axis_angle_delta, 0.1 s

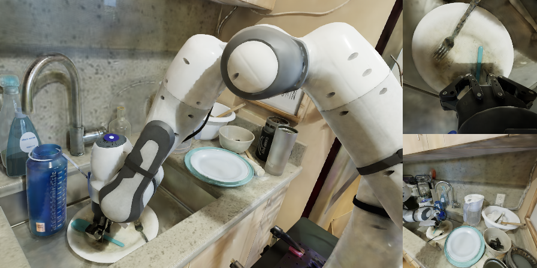R 570 247 31, 12 -2 -99, -47 88 -7, 33. Camera 40 518 661, 58 -70 -41, -71 -69 17

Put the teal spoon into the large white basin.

position: 0.5 0.1 -0.5; rotation: 0.20 -0.16 -0.97 0.9; gripper: 3.3
